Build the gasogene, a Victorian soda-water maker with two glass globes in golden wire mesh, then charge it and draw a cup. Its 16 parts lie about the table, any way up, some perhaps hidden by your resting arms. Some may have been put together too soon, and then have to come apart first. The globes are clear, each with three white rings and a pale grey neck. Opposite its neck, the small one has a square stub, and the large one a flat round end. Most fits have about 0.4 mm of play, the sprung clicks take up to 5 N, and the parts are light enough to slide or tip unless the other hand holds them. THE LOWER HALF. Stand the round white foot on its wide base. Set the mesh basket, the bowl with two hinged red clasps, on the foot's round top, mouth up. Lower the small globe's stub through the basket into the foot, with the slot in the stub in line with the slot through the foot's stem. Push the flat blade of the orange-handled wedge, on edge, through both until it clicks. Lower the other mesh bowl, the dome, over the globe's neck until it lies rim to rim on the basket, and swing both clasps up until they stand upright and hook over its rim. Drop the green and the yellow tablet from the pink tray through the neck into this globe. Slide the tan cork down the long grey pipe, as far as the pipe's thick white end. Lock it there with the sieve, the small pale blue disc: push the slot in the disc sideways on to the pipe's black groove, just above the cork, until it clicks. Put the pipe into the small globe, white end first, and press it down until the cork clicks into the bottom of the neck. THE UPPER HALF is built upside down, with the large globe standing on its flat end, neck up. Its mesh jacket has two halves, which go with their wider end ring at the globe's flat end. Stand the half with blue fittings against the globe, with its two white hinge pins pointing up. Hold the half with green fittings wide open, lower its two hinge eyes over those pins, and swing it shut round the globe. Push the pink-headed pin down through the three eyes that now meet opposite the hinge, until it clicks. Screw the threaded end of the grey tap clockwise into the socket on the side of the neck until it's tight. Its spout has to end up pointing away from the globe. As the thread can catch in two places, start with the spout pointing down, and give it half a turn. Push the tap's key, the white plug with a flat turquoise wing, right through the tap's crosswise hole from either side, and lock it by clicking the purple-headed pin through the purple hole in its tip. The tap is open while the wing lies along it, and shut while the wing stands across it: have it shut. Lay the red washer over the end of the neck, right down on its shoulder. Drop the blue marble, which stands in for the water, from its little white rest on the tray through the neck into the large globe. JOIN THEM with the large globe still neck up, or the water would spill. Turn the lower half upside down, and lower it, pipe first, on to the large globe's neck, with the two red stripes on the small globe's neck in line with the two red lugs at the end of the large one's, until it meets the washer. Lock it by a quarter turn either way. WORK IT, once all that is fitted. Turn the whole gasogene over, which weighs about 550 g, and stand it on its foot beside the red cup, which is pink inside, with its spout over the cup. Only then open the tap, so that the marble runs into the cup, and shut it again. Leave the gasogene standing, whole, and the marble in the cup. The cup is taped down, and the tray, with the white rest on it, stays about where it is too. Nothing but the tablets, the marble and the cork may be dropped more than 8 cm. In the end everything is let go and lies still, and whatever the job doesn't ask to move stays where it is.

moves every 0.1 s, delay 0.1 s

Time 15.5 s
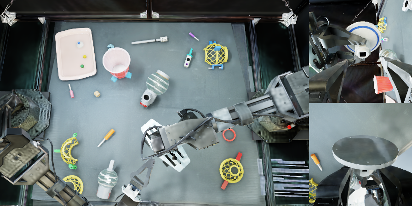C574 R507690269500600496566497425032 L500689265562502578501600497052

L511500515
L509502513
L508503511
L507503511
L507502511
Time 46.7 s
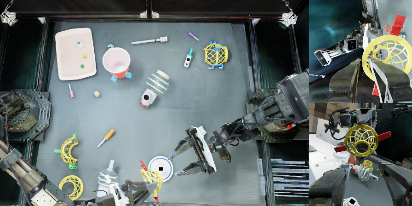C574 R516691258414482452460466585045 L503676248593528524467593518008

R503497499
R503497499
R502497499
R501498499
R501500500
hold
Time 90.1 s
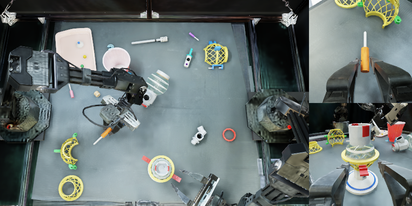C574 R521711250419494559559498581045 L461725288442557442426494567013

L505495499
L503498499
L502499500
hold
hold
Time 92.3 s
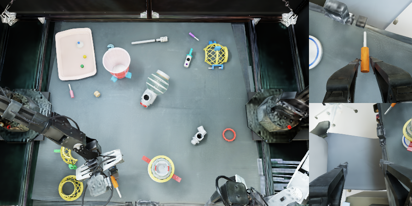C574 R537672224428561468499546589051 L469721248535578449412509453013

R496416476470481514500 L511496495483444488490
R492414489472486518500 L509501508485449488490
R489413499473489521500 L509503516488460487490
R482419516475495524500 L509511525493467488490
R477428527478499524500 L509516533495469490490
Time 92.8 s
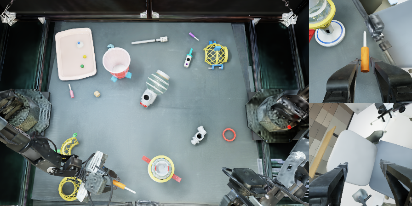C574 R537638219431522432464572560051 L473719247576559473467499406013

R480455522485502517500 L505514524499481494490
R474471530487508515500 L503518522501485495490
R467477542486512515500 L503522523500484495490
R454486558486518515500 L507525520501487496490
R449499566490522514500 L509525514503493497490
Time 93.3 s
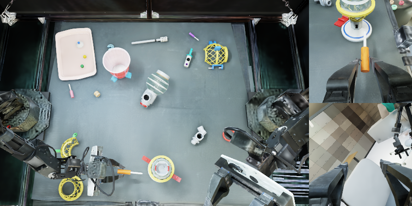C574 R527620234424486436447570548051 L476723256586550495499493400013

R460516557496521510500 L516520507504498499490
R472528547501520505500 L524513504503500499490
R497542529508516499500 L523508504
R516551516512514495500 L517507505503500500490
R530559506515512492500 L509506503503500500490
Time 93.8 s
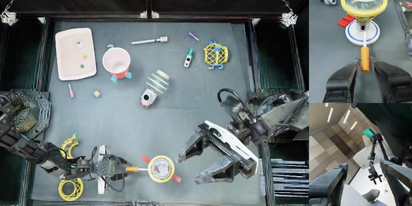C574 R518629255411478460455561565051 L482728257587549499503492400013

R533566500517511490500 L505506503504501500490
R527574500517511489500 L502507503504501500490
R522579501518512488500 L502507504503500500490
R515582503519513489500 L502507504503500500490
R512584502520513489500 L501506505503500500490
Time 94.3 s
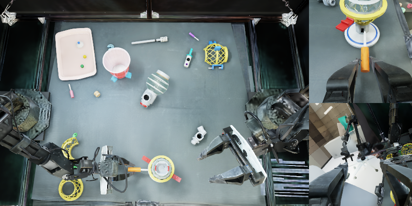C574 R533660255404501473476542587051 L484728257587549499503493400013

R507584503520513490500 L501505505
R504583503521512491500 L501502503
R499578504520511492500 L500502501
R496572504518510493500
R493565505515509494500
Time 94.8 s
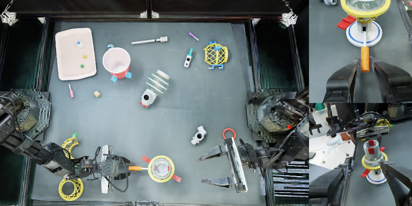C574 R535695256402520491494517598051 L484729258587549500503495400013

R490558503513508496500
R486550501511507497500
R484546501510506497500
R487529502506505499500
R491514503502504500500
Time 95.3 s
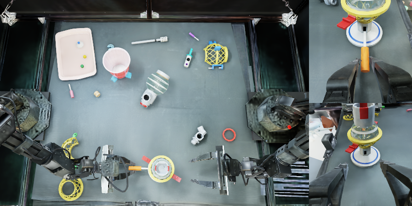C574 R532716256404528502502501600051 L484729258587549500503495400013

R495504502
R496502502
R496502502
R496502502
R488509503502502501500
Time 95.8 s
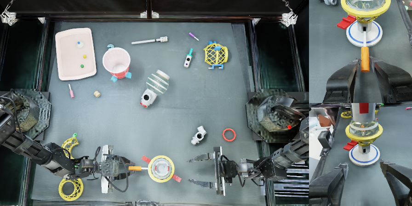C574 R531716255404527503503501600051 L484729258587549500503495400013

R479516503502502500500
R473515503
R471512502
R477507501
R483505499
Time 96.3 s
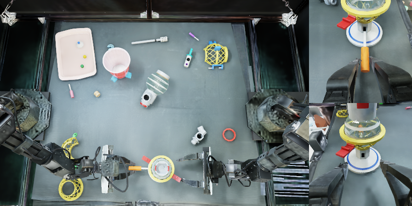C574 R521722257404527506506499600051 L484729258587549500503495400013

R491503499
R496501499
hold
hold
hold
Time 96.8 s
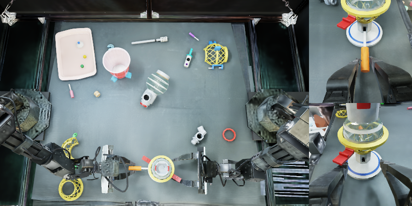C574 R519722256404527505505499600051 L484729258587549500503495400013

R496501499
R493502500
R487504501
R484505502
R487504502
R489502501
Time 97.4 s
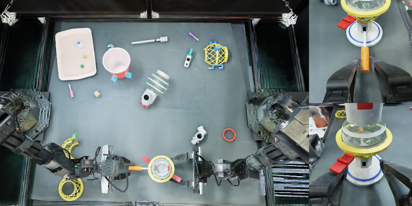C574 R514723257404527505505499600051 L484729258587549500503495400013

R490502499
R490502499
R492502500
R493502500
R492502500
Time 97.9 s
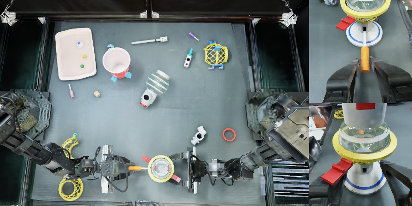C574 R510725257404527505505499600051 L484729258587549500503495400013

R492501500
R493501500
R495500500
R497500499
hold
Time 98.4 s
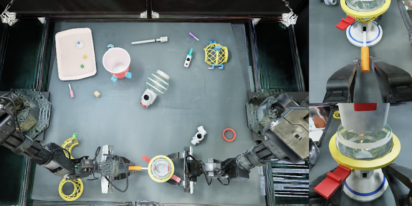C574 R507725257404527505505499600051 L484729258587549500503495400013

hold
hold
hold
R500500500501500499460
R500499501501500500460
R500499501500500500462
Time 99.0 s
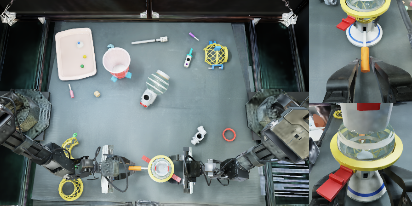C574 R507726257404528505505498600035 L484729258587549500503495400013

R500498500500500500469
R500499500500500500469
R500499500500500500469
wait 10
L500501500501500499490
L500502499501500498490
L501501498
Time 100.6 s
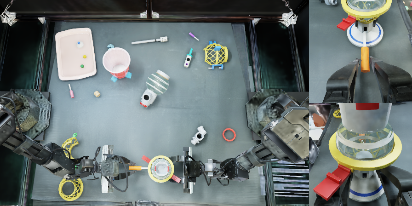C574 R507726257404528505505498600032 L484729259588548501503496400013

L502501498
L503500497
L505499496
L506498496
L507498496
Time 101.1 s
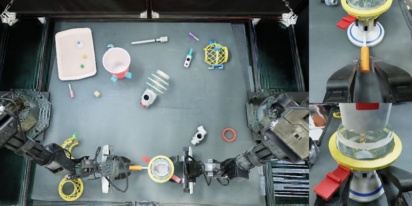C574 R507726257404528505505498600032 L485730259588548501503497400013

L506498497
L505498498
L504497497
L504497497
L504497497
L504497497
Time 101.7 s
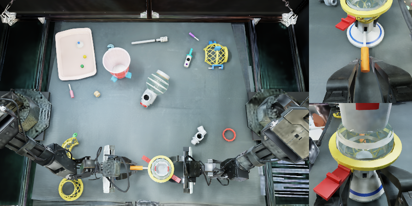C574 R507726257404528505505498600032 L486730258588548501503496400013

L503498498
L502499499
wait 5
L501499500
hold
L501499501
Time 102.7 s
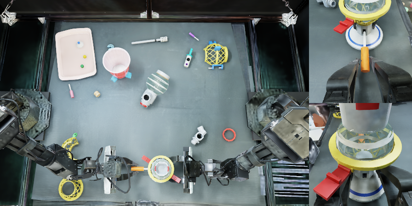C574 R507725257404528505505498600032 L487730258588548501503496400013

L503498501
L504498500
L505499500
L505500500
L504500500
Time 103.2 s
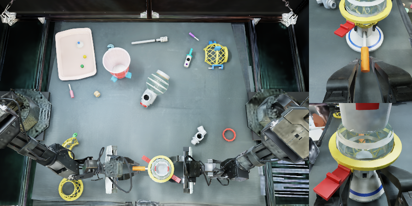C574 R507725257404528505505498600032 L488729258588547501503496400013

L502500500
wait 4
L502500500
L504500500
L506501500
L507500500501501500490
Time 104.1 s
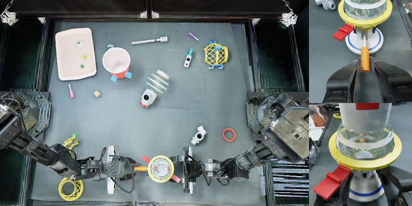C574 R507725257404528505505498600032 L489729258588547501503496400013

L506500501
L505500500
L505500500
L504500500
hold
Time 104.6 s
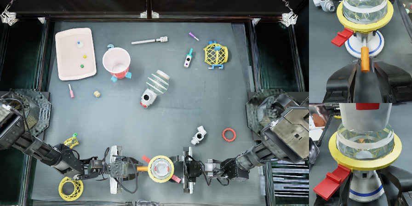C574 R507725257404528505505498600032 L492729258588548500502497400013

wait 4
L502499501
L503499500
L507499500500500501490
L509499500
L509499500
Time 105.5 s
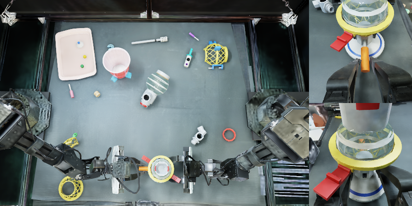C574 R507725257404528505505498600032 L494729258588548500502497400013

L508500500
L507500499
L506500500
L506500499
L506499499
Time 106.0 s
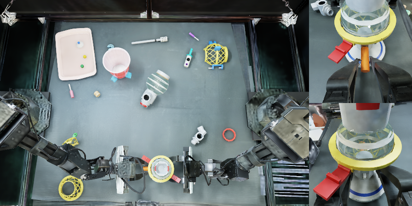C574 R507725257404528505505498600032 L497729258588548500502497400013

L504500499
L503500501
L503499501
L503499502
L503499501
L503499501
L503499501
L502500502
R499499502 L502500502
R499499502 L502500502
R499499502 L502500502
L502500502
L502500502
L502500502
L501500501500500500517
L500500500500500500517
L500499500500500500513
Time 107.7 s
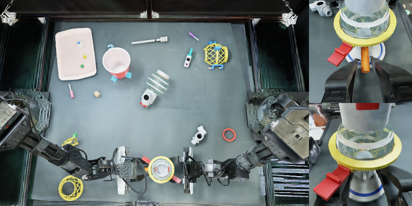C574 R507725257404528506505498600032 L498729258587548500502497400027

L499499498
R502500497 L495498498
R501500497 L491496498
R502501497 L484492498
R502501497 L479489498
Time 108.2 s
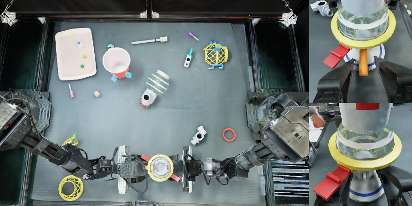C574 R507725258404527506506498600032 L497729259587549501503497400029

R502501497 L478486496
R501501498 L481489496
L484490496
L485492497
L486492496
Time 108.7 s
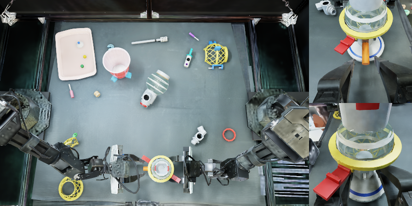C574 R507725257404527505505498600032 L492726258587549501503497400029

L486493496
L486493496
L486493497
L489495498
L491497497
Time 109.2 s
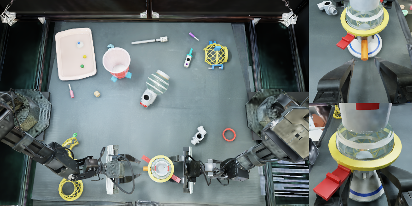C574 R507725257404528506505498600032 L489724258587549501502497400029

L493498497
L494497498
L494497497
L494497497
L495499497
L497500499
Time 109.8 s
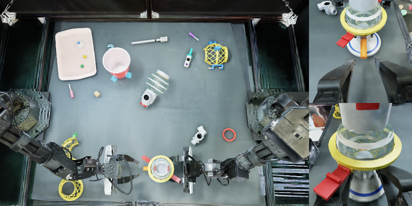C574 R507725257404528506505498600032 L488723257587549500502497400029

hold
hold
hold
L498499494500503500531
L496498488501507501531
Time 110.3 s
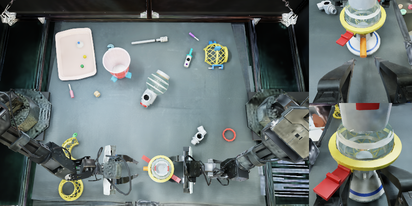C574 R507725257404528506505498600032 L487723257587549500501497400035

L491498475504514502518
L488498464505520503500
L484498457507525504500
L481498454508527504500
L479497455508528503500
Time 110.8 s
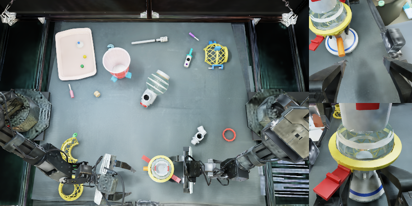C574 R507725257404528506505498600032 L483723245582553481475504403059

L477495454508529502500
L474494456509530501500
L471493457510531501500
L467494460512532501500
L464495463512532500500
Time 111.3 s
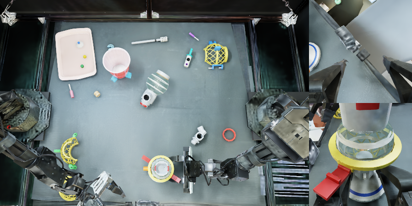C574 R507725257404528506505498600032 L470722227563563454431518430059

L448496465519542499500
L442496467520547498500
L452497476518537499500
L463497487516530498500
L468498495517529495500
